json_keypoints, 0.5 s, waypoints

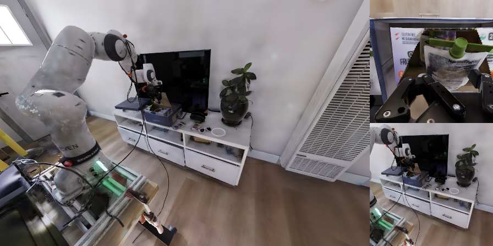R 692 197 697, 4 2 -100, -2 100 2, 62. Camera -98 -589 1121, 72 44 -54, 48 -87 -7
{"arm": {"points": [687.9, 195.0, 817.4, 692.9, 156.1, 696.8, 691.4, 237.9, 698.2]}}

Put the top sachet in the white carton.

{"arm": {"points": [703.5, 201.4, 744.1, 709.3, 180.6, 624.2, 708.7, 222.4, 624.2]}}
